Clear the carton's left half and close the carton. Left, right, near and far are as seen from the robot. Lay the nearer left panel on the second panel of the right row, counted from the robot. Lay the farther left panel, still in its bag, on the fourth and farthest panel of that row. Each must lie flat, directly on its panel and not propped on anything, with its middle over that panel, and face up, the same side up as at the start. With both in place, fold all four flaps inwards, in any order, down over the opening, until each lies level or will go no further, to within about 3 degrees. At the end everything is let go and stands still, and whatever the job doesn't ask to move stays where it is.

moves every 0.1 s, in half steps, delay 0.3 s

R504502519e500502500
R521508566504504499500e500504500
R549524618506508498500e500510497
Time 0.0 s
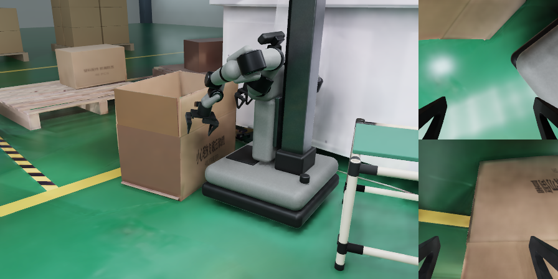C520 R543638753478596518441501419089e633604738 L485638637477596516596519523089e532551568

R577540637505512494500e502514496
R589548616501510487500e500512497
R569534571499506488500e500508500
R528512529e498502501
R502496506
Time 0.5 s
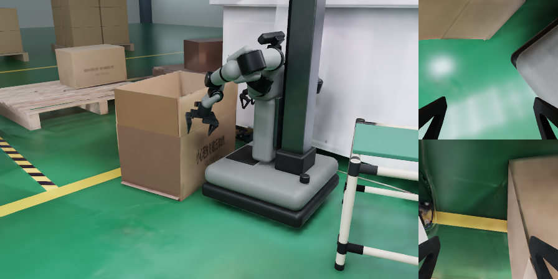C520 R558647777485597521436506424089e633605737 L485638637477596516596519523089e532551568

R496496501
hold
R498496501
R498496501
hold
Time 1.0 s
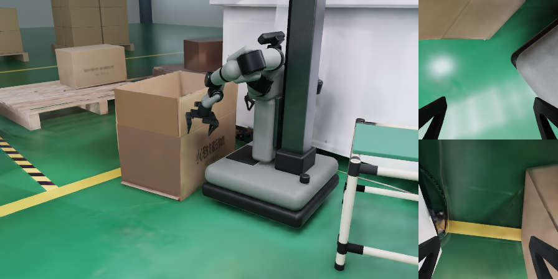C520 R562648781487597520435507425089e633606737 L485638637477596516596519523089e532551568

L504490502502498496500e506502498
L520464507505496486500e520508490
L543432515510496476500e537516483
L563406521516496471500e548526477
L581402523518498467500e550532476
L581416515518500470500e542532479
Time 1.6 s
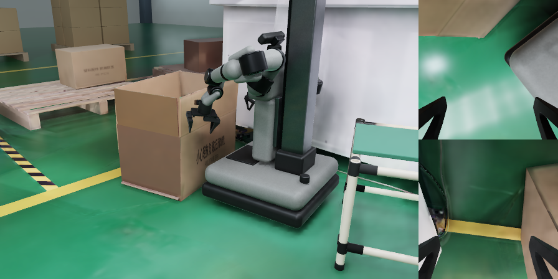C520 R561648781487597520435507424089e633606737 L489632637487597518596509525089e535553566

L557444510511500482500e528524487
L522474503506500495500e512512493
L506496501
hold
hold
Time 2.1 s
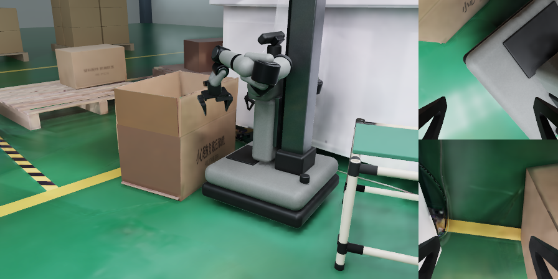C520 R562648781487597520435507424089e633606737 L505615641506595529596486525089e543558563

hold
hold
L495496506502502503500e500498500
L478484521510508510500e498496501
L455468540517516520500e498496501
L443452554523526528500e497494502
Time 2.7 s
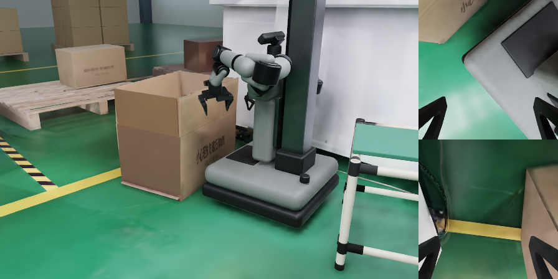C520 R562648781487597520435507424089e633606737 L505615641506595529596486525089e544558562

L440436561522536536500e497492502
L449426559518546539500e497492502
L462424553509554540500e497490502
L472426540501556542500e498490501
L487442527493552538500e498492501
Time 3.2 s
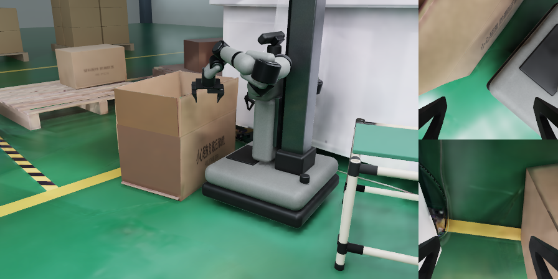C520 R562648781487597520435507424089e633606737 L492602655493588546600509498089e543556563

L494458512486546532500e498492501
L498472504485534523500e498494501
L500488500489520513500e498496501
L500496500495508506500e498498501
hold
